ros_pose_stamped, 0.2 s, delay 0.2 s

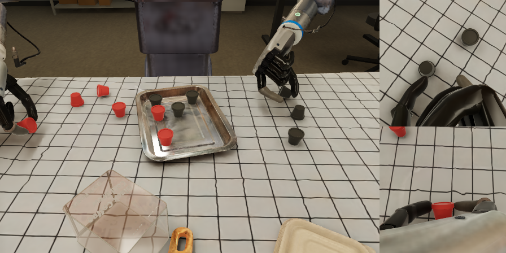R 451 -274 40, -2 58 -81, 100 3 -1, 29, tips 1 96 117, -10 124 143, -23 81 103, -33 82 79, -50 83 72. L 360 248 52, 43 21 -88, 53 -85 6, 38, tips 17 90 122, 37 122 141, 35 78 87, 45 82 71, 57 85 57. Camera 863 31 362, -79 1 -62, 0 100 1
right_pose: {position: {x: 0.4515, y: -0.2742, z: 0.0400}, orientation: {x: -0.663, y: -0.682, z: -0.212, w: 0.222}}
right_gripper: {position: 0.0293}
right_thumb: {thumb_x: 0.0006, thumb_y: 0.0961, thumb_z: 0.1168}
right_index: {index_x: -0.0101, index_y: 0.1242, index_z: 0.1426}
right_middle: {middle_x: -0.0231, middle_y: 0.0806, middle_z: 0.1030}
right_ring: {ring_x: -0.0331, ring_y: 0.0822, ring_z: 0.0790}
right_little: {little_x: -0.0500, little_y: 0.0832, little_z: 0.0716}
left_pose: {position: {x: 0.3602, y: 0.2476, z: 0.0524}, orientation: {x: -0.929, y: -0.274, z: -0.244, w: 0.042}}
left_gripper: {position: 0.0384}
left_thumb: {thumb_x: 0.0170, thumb_y: 0.0903, thumb_z: 0.1215}
left_index: {index_x: 0.0373, index_y: 0.1217, index_z: 0.1415}
left_middle: {middle_x: 0.0351, middle_y: 0.0780, middle_z: 0.0872}
left_ring: {ring_x: 0.0447, ring_y: 0.0824, ring_z: 0.0707}
left_little: {little_x: 0.0569, little_y: 0.0847, little_z: 0.0570}

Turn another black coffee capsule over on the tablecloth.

right_pose: {position: {x: 0.4515, y: -0.2742, z: 0.0400}, orientation: {x: -0.663, y: -0.683, z: -0.212, w: 0.221}}
right_gripper: {position: 0.0100}
right_thumb: {thumb_x: 0.0006, thumb_y: 0.0960, thumb_z: 0.1170}
left_pose: {position: {x: 0.3631, y: 0.2804, z: 0.0480}, orientation: {x: -0.909, y: -0.263, z: -0.309, w: 0.093}}
left_gripper: {position: 0.0450}
left_thumb: {thumb_x: 0.0167, thumb_y: 0.0909, thumb_z: 0.1207}
left_index: {index_x: 0.0373, index_y: 0.1216, index_z: 0.1414}
